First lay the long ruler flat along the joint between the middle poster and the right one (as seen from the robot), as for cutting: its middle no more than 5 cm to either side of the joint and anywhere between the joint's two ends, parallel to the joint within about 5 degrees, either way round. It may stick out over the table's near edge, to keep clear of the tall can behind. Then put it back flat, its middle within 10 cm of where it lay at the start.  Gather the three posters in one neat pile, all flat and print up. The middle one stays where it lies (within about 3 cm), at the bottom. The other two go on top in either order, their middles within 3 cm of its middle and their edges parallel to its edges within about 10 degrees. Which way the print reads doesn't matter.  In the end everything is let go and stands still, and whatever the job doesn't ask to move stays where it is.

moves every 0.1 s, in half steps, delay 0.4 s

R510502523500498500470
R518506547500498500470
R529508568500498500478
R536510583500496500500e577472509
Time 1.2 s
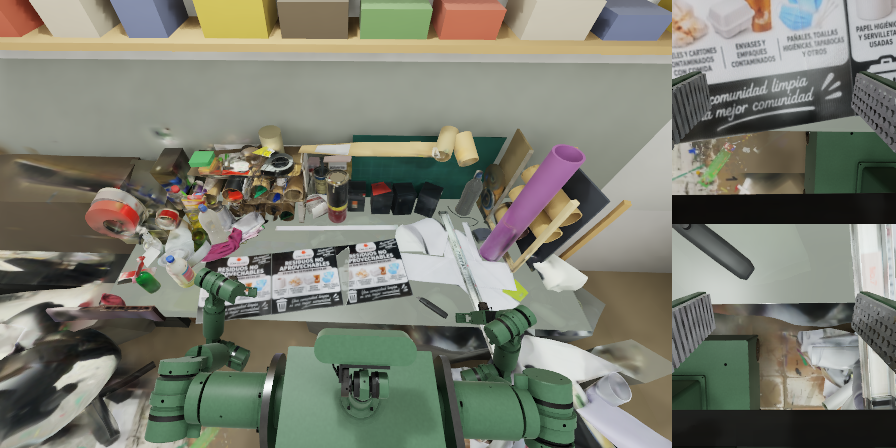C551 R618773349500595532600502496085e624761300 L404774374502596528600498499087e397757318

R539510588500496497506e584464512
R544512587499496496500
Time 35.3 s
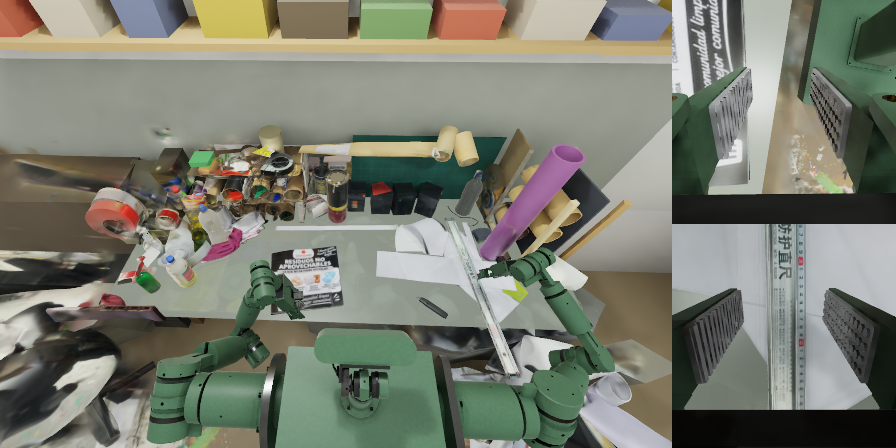C551 R649773394498595532600500507054e675720302 L462771356524597503513500401040e418751327

hold
hold
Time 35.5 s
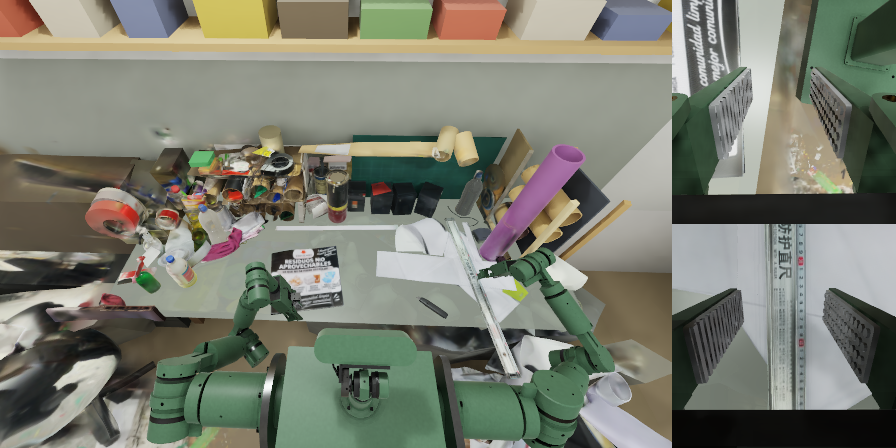C551 R649773394498595532600500507054e675720302 L461770354524597503513499401040e417751328

hold
hold
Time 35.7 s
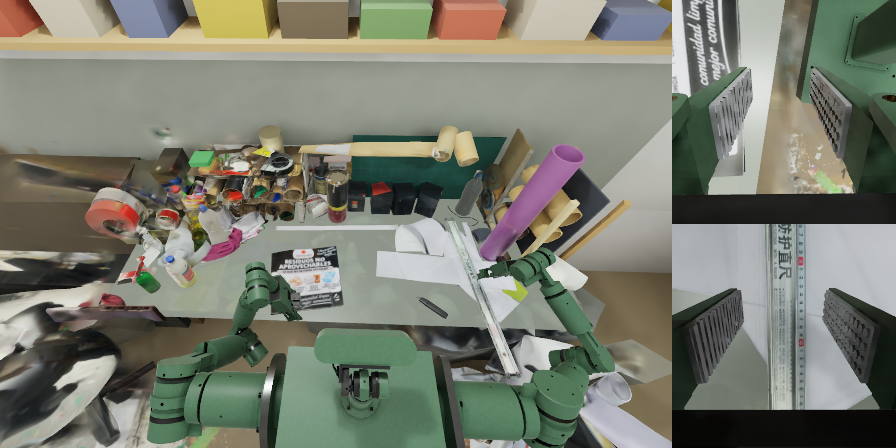C551 R649773394498595532600500507054e675720302 L461770354524597503513500401040e417751328

hold
hold
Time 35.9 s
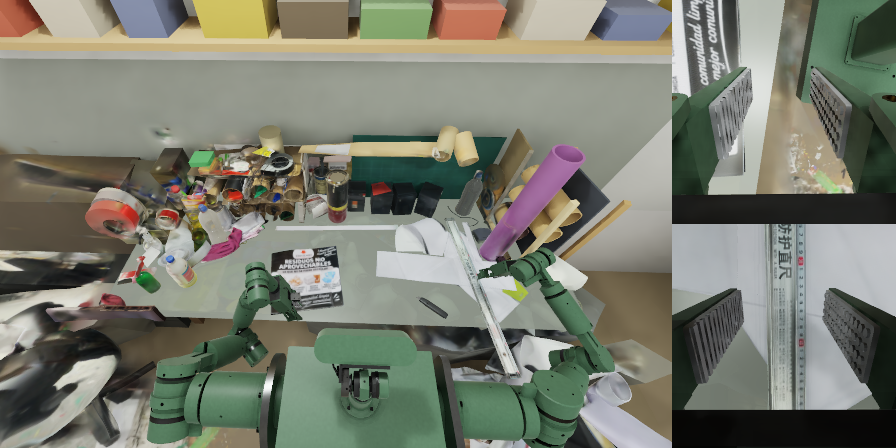C551 R649773394498595532600500507054e675720302 L461770354524597503513500401040e417751328

hold
hold
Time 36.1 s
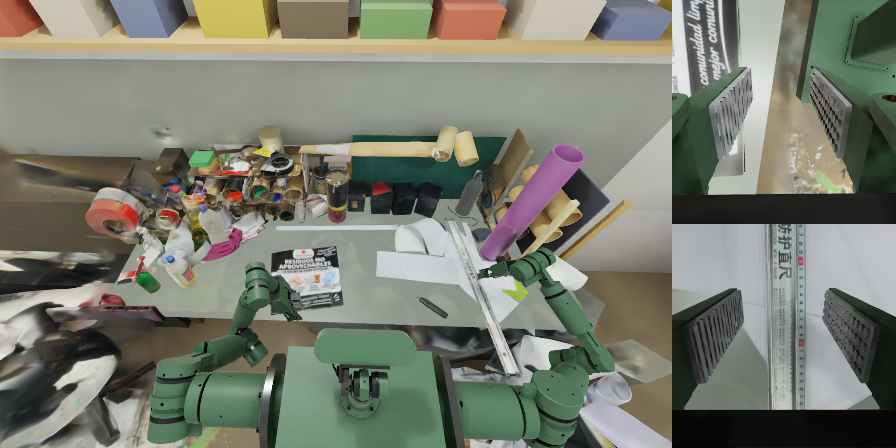C551 R649773394498595532600500507054e675720302 L461770354524597503513500401040e417751328

hold
hold
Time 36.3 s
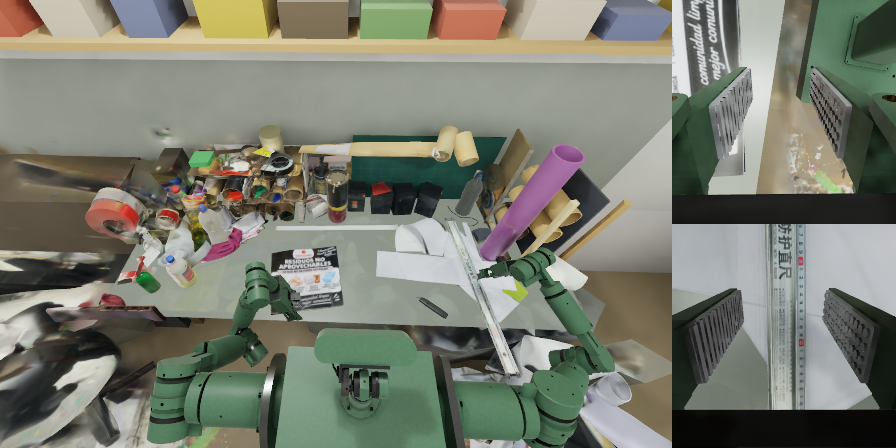C551 R649773394498595532600500507054e675720302 L461770354524597503513500401040e417751328

hold
hold
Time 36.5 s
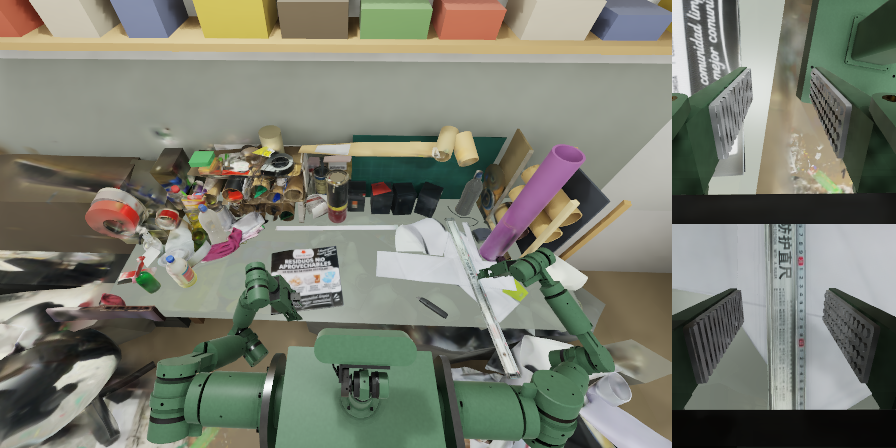C551 R649773394498595532600500507054e675720302 L461770354524597503513500401040e417751328

done
